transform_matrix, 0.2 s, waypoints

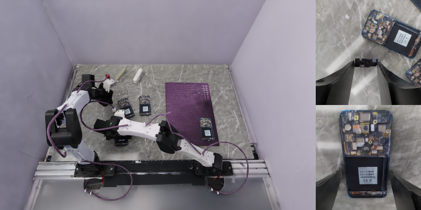R 187 191 18, 46 1 -89, 4 -100 1, 84. L 380 265 93, 48 -48 -73, -70 -71 1, 41. Camera -181 10 954, 52 -3 -85, -1 -100 3
right matrix: 0.886 0.041 0.463 0.187 0.042 -0.999 0.008 0.191 0.463 0.012 -0.887 0.018; gripper: 0.084
left matrix: 0.525 -0.703 0.479 0.380 -0.510 -0.711 -0.484 0.265 0.681 0.010 -0.732 0.093; gripper: 0.041

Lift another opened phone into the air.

right matrix: 0.890 0.035 0.455 0.186 0.041 -0.999 -0.002 0.190 0.455 0.020 -0.890 0.016; gripper: 0.071
left matrix: 0.524 -0.703 0.480 0.380 -0.511 -0.711 -0.484 0.265 0.682 0.008 -0.732 0.093; gripper: 0.036
